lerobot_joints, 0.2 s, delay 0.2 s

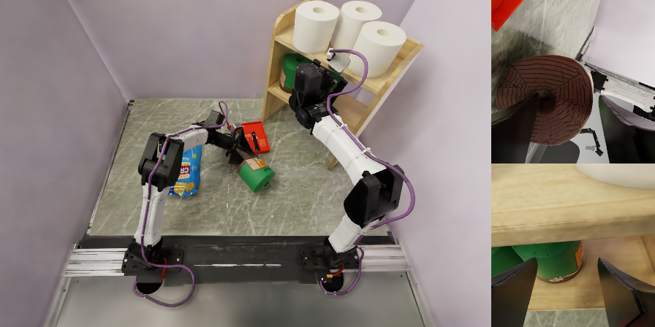R joints 21 100 94 -5 66 16, 481 -281 356, 70 -71 -7, -71 -69 -12, 67. L joints -23 135 98 -26 65 -41, 373 -26 83, -17 -91 -37, 12 -39 91, 68. Camera -121 11 857, 52 -3 -86, -2 -100 2
{"right_j1.pos": 20.8, "right_j2.pos": 99.6, "right_j3.pos": 94.1, "right_j4.pos": -4.7, "right_j5.pos": 66.1, "right_j6.pos": 15.9, "right_grip.pos": 78, "left_j1.pos": -22.8, "left_j2.pos": 134.8, "left_j3.pos": 97.7, "left_j4.pos": -25.6, "left_j5.pos": 64.8, "left_j6.pos": -40.9, "left_grip.pos": 79}

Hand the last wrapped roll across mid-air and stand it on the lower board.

{"right_j1.pos": 20.8, "right_j2.pos": 99.6, "right_j3.pos": 94.1, "right_j4.pos": -4.7, "right_j5.pos": 66.1, "right_j6.pos": 15.9, "right_grip.pos": 80, "left_j1.pos": -24.5, "left_j2.pos": 131.6, "left_j3.pos": 94.1, "left_j4.pos": -19.5, "left_j5.pos": 63.2, "left_j6.pos": -45.0, "left_grip.pos": 79}
